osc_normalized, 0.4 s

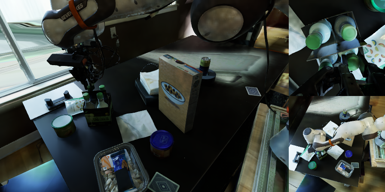R 750 188 173, -1 -2 -100, 93 38 -1, 25. Camera 193 510 545, 50 -64 -59, -80 -60 -4

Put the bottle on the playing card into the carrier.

[-0.012, -0.004, -0.035, 0.000, 0.000, 0.000, 1.00]
